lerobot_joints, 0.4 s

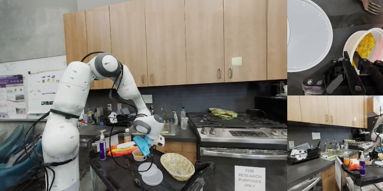R joints -17 18 2 -138 56 144 -48, 472 -54 33, 15 46 -87, 25 84 48, 18. Camera -176 -538 495, 81 58 -4, 58 -81 -5
{"j1.pos": -16.9, "j2.pos": 17.7, "j3.pos": 1.9, "j4.pos": -138.1, "j5.pos": 55.5, "j6.pos": 144.5, "j7.pos": -47.9, "grip.pos": 20}

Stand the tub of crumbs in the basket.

{"j1.pos": -17.0, "j2.pos": 18.5, "j3.pos": 2.0, "j4.pos": -137.7, "j5.pos": 55.9, "j6.pos": 144.7, "j7.pos": -48.4, "grip.pos": 12}
